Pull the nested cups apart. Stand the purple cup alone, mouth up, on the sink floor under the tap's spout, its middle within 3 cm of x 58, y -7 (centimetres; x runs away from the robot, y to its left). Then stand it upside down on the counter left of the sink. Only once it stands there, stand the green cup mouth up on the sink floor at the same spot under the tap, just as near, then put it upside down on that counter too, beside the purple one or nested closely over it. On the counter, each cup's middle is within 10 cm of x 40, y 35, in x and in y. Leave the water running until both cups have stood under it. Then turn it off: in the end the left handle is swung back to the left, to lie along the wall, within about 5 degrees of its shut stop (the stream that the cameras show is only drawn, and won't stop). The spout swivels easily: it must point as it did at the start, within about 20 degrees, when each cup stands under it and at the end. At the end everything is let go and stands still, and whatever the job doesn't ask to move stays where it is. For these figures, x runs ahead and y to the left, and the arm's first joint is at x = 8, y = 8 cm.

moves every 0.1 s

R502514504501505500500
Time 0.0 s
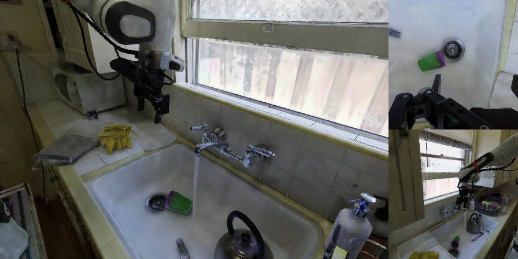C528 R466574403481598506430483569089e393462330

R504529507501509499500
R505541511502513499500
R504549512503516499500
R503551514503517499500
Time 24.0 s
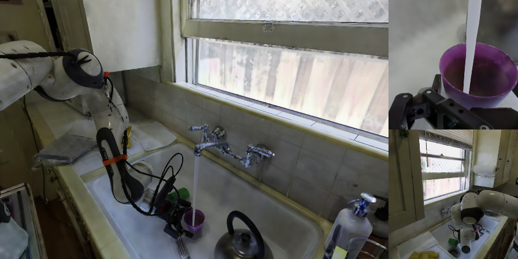C528 R509673377591534475474499404089e411540403

R502514503499498493500
R502511502499498494500
R502508503499499495500
R502506502499499496500
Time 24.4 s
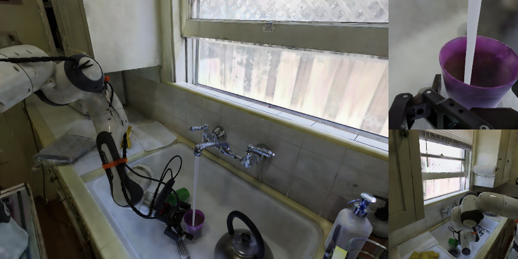C528 R509675377591533476475499403089e410543403

R502505502499499496500
R502504502499499496500
R501505502499499497500
R500504501
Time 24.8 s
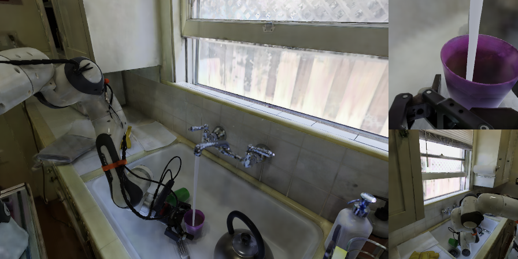C528 R510675378592530476475500403089e409546403

R500502501
hold
R502498500
R502498499
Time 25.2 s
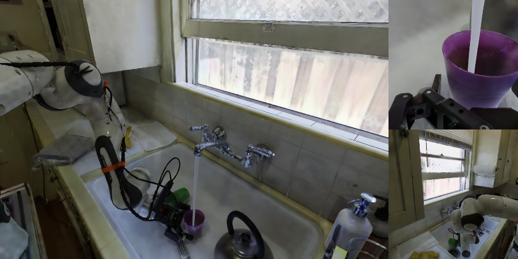C528 R509676378593529477476499403089e408547404

R501498499
R501498499
hold
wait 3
R499500499500501501460
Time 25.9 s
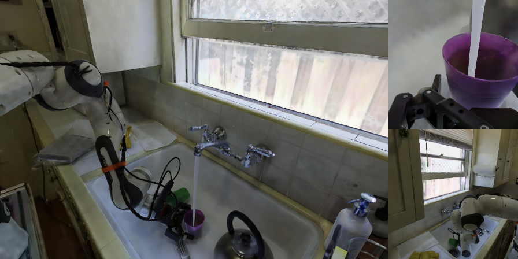C528 R510676378593529477476499403088e408547404

R499500499500501501460
R499500499500501501460
R499500499500501501460
R499500499500501501460
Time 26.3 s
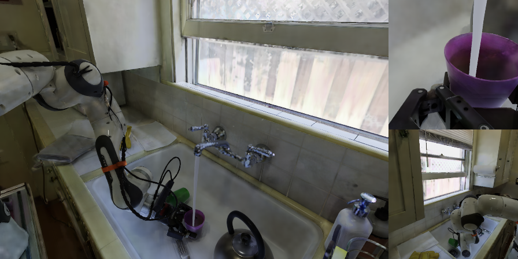C528 R510676378593529477476500403068e408547404

R499501498500501501460
R499501498500500501460
R499500498
hold
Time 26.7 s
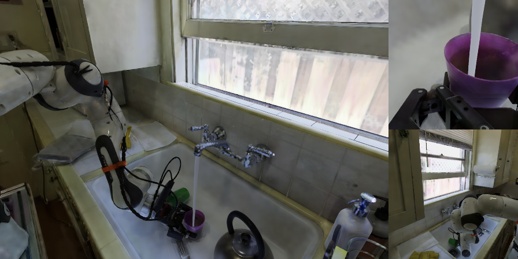C528 R510676378593529476475500403068e409547403

hold
hold
hold
hold
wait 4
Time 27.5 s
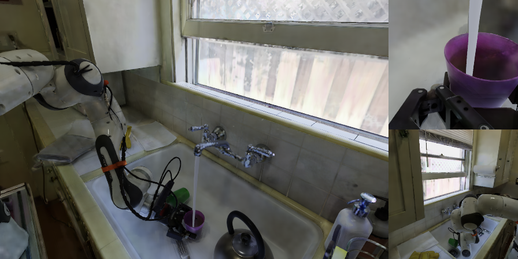C528 R510676378592529476475499403068e409546404

hold
R495487503500503503490
R491474505501506506490
R483468508501511512490
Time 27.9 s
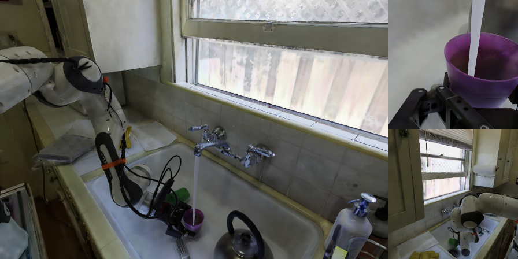C528 R508674379591533475474499404068e409542403

R477465510501515517490
R472469510501518520490
R470474510501518522490
R468481509502518523490
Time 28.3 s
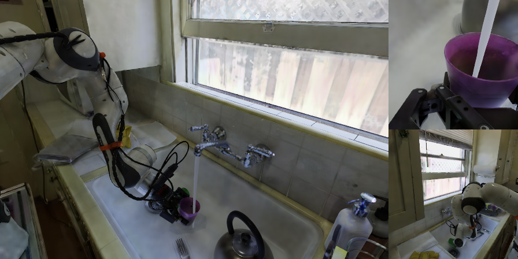C528 R503666383581546465462496407068e411527401

R466486509502517524490
R465489510503516525490
R464490512504515525490
R463490515505513526490
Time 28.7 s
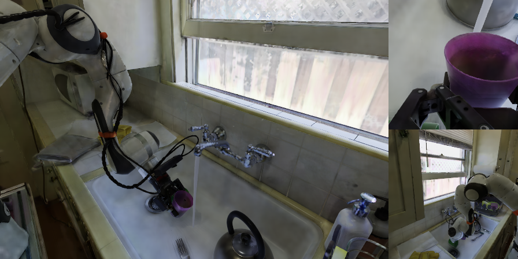C528 R493662388560566455449488415068e419511392

R463490516506512526490
R462490518508510526490
R462489519509509526490
R461488520511507526490
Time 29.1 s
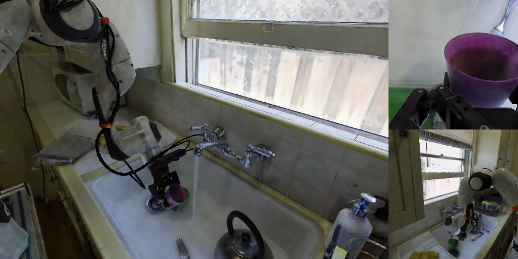C528 R483659395538582456445482418068e426502383

R460487520512505527490
R459486521513504526490
R459485522513503526490
R458484523514502526490
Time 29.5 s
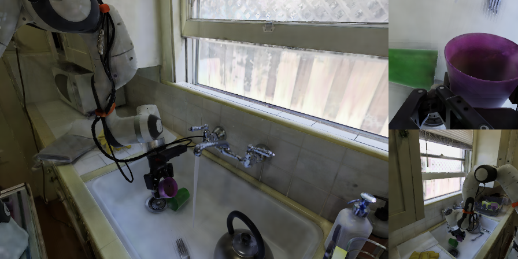C528 R473654402514593466447478418068e431494372

R457483525514501526490
R457482525513501526490
R457480525512501526490
R467486517508501520490
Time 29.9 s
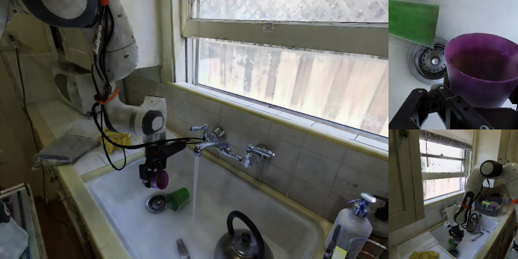C528 R462648410492598479452478415068e435490362

R466485517507501520490
R463483518507501522490
R467486516505501519490
R466483518507501521490
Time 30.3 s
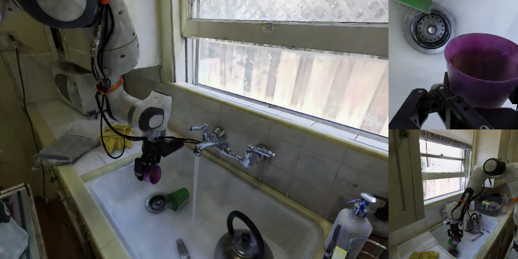C528 R454644414476596486456476414068e438489356

R464481521508501523490
R471485518507501519490
R471484520509502520490
R468483523510503523490
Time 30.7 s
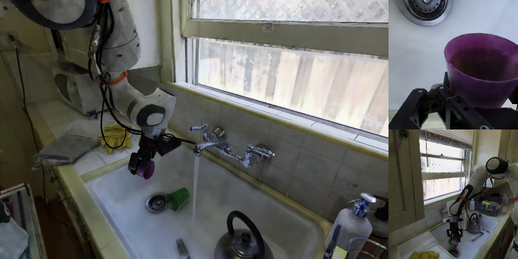C528 R446638417461592492459475412068e440488351

R463481526513504526490
R463481527515505528490
R465482527517506528490
R467483527518506528490
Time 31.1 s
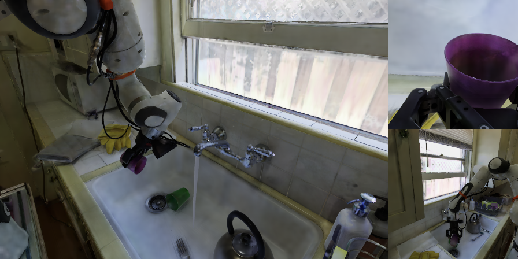C528 R437633421445583502461476411068e443490346

R468483526520507528490
R469483526520508527490
R470483525521508527490e532536469
R471482524521509527490
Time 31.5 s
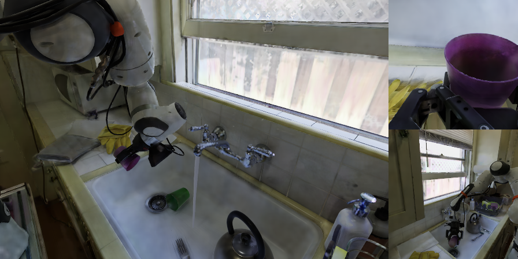C528 R429628425427566519461483410068e451497336

R472482523522509527490
R473481523522510527490
R475481523522510527490
R477481523522511527490
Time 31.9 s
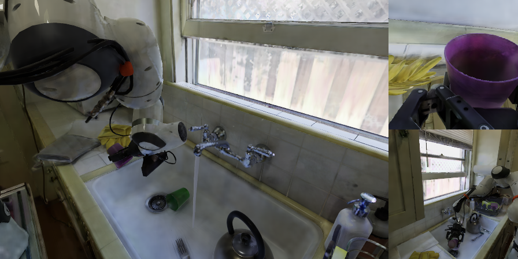C528 R422626427418549531458488410068e457504329

R479481523523511527490
R480480523523511527490
R481480523523512527490
R483480523523512528490
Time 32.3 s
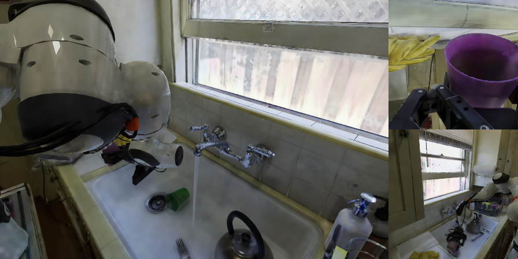C528 R414622429413522544453495412068e463520319

R485481523522512528490
R487484523522512528490
R489491523521512528490
R489496522521512528490
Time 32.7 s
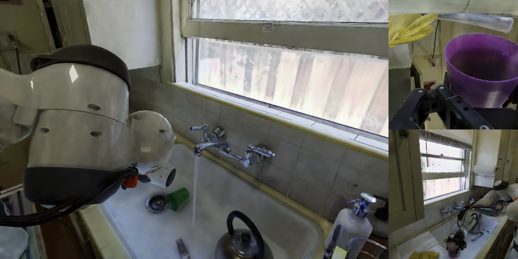C528 R408619431414496551449499414068e465536313

R495498520517511523490
R500504518512509517490
R505506516509508513490
R507507513507506510490
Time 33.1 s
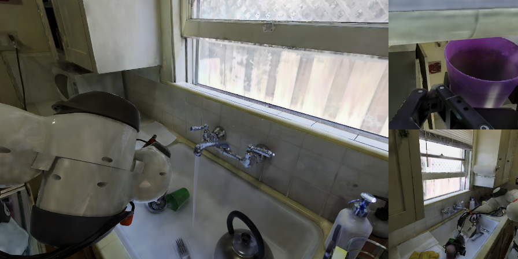C528 R405621434418481555445500417068e465550312

R507507510506505508490
R505508509505504507490
R503509508505504506490
R502510507505503506490
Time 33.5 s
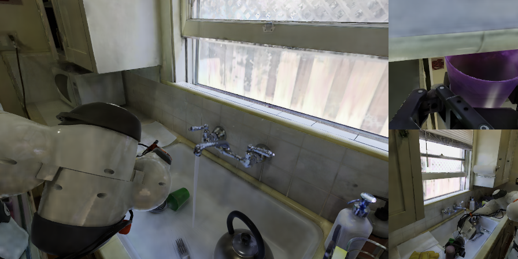C528 R406623435420478556443500418068e465554312

R501510507505503506490
R501508507504502505490
R500506507504502505490e500513512
R500504506504501504490
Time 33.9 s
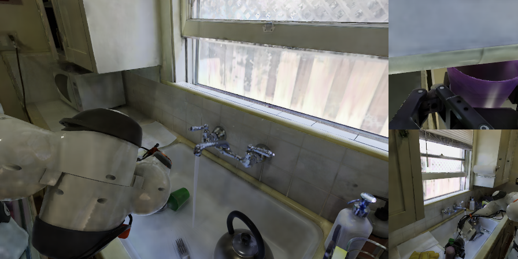C528 R406624435421476557442500419068e464556312

R500503506503501504490
R501502506503502504490
R502502506503502504490
R502502505502502504490
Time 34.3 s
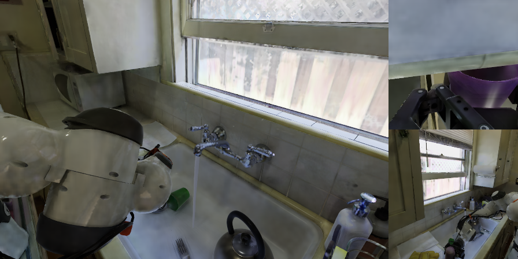C528 R406625435421474556442500419068e464557314

R501502505502502503490
R501501504
R500500502
hold
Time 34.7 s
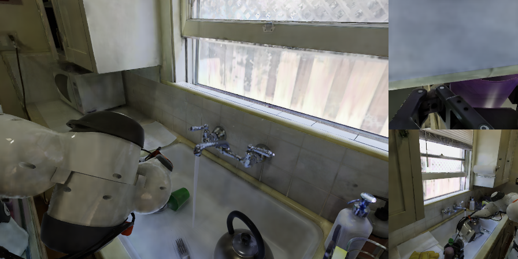C528 R406625437423471557441500419068e464559315

hold
hold
hold
R501500499499500499522
R501500499499500499522
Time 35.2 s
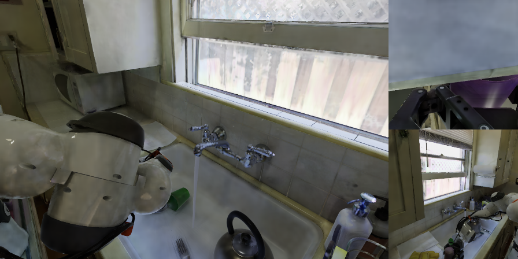C528 R406625437423471557441500420071e464559315

R501500499499500499522
R500500499499500499515
R500500499499500500506
hold
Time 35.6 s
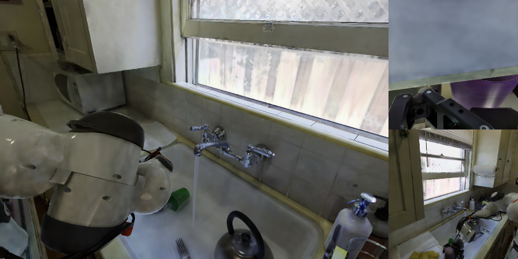C528 R406625437423471557440500420089e464559315

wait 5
R499499499
R511498490
R523498482
R523497482
R529495477494500500500
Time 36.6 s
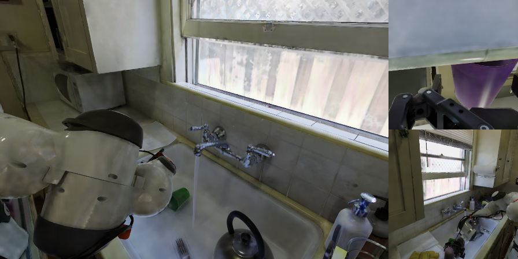C528 R411626434424473559439499421089e464556312

R533494474489500499500
R527493477489499499500
R524493480484500498500
R519495484480501497500
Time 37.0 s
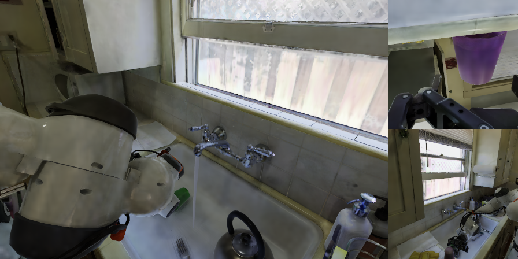C528 R421625428425481564437490423089e464547307

R516498489476503496500
R514498491474503496500
R513497493473503496500
R513497494473503496500
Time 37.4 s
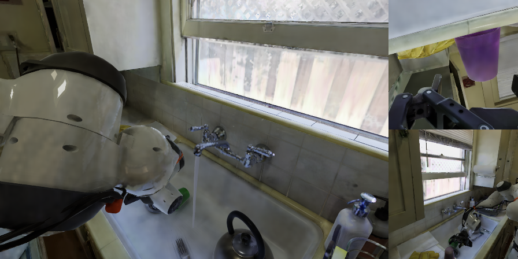C528 R426626426428500570433474431089e463533306

R513497494473503495500
R514498494473504495500
R515498495473504495500
R516499495472504495500
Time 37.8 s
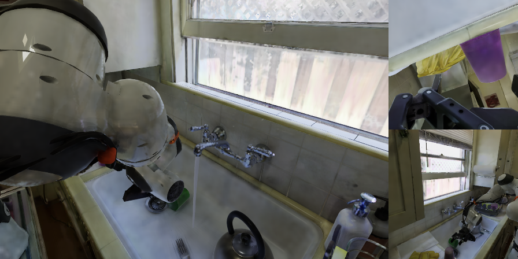C528 R431627423433521571428460444089e461518309

R517500496472504496500
R519500497472504496500
R522501498472504495500
R524501498473505495500
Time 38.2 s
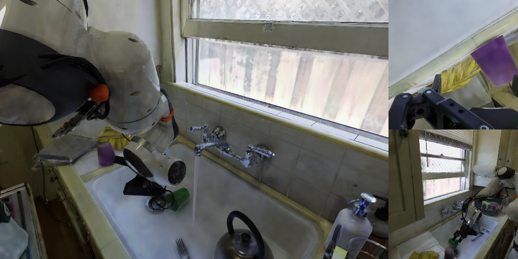C528 R438629421438541566424449461089e456504315

R527502498473506495500
R530503497473507495500
R532506496474508494500
R534507496474509493500
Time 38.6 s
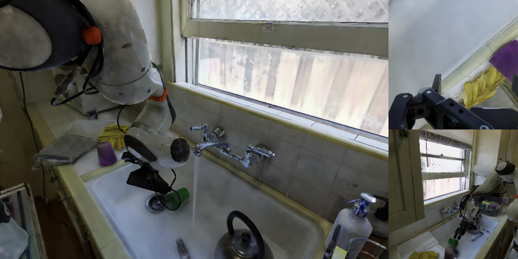C528 R446631418445561558419445481089e450494324

R534508497475509492500
R533509499476510491500
R532511500477510490500
R530512501478510489500
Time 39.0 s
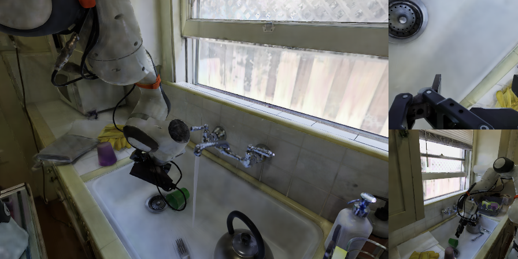C528 R455634416456575549414449502089e445488333

R528514501479511489500
R526515502480512488500
R524517501481513487500
R522518501483514487500
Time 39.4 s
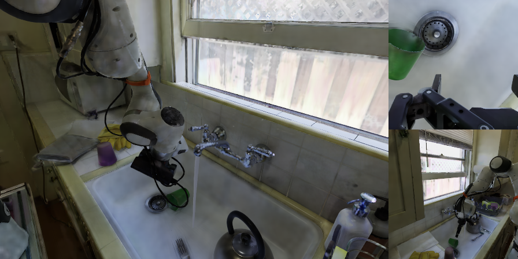C528 R465640413474590536410464526089e440486344

R520520499485516486500
R518521498488517485500
R517523497491518485500
R516526497494519485500
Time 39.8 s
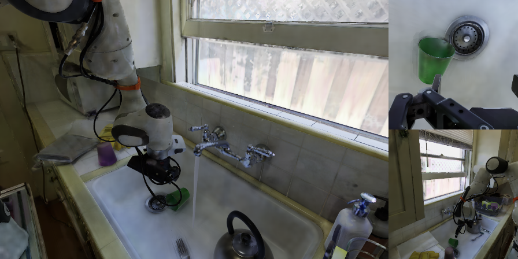C528 R472644410495596527413483546089e438487352

R515532497497520486500
R515536498499520486500
R508532503501515491500
R504532509502511495500
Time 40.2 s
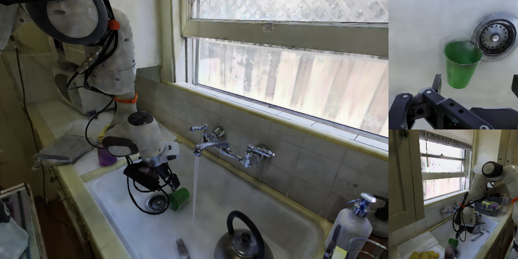C528 R476651406515596522420498560089e443495355

R504530513503508497500
R507527516504507498500
R506525519504506498500
R505524519504505499500
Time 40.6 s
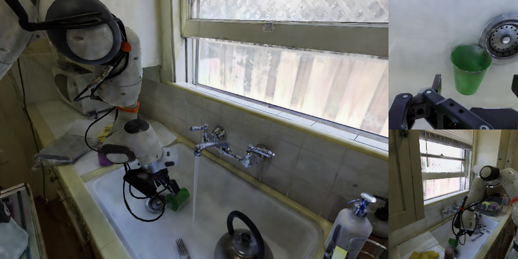C528 R478656405520596521424501565089e448502356

R503522519504504499500
R503520519504503499500
R502519519505503499500e509524509
R502519519505503500500e507523510
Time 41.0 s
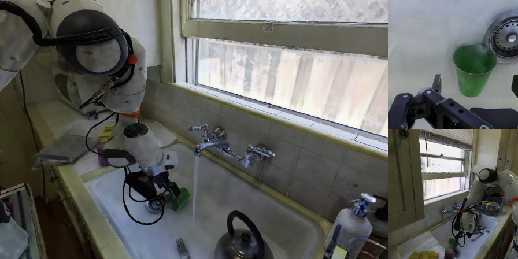C528 R480659405522595521426502567089e451506357

R501518517504502500500
R499515515
R498513516
R498511517
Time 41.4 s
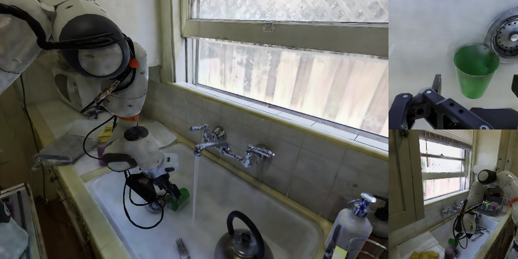C528 R480660405523595522428502569089e451508357

R498511517
R498511516
R498510513
R499508509
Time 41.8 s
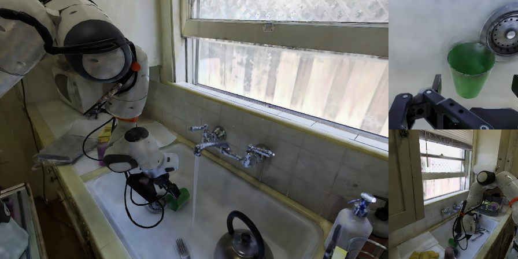C528 R480662409523594524427500569089e452510359

R500504504
R501501501
R501498499
R501497499
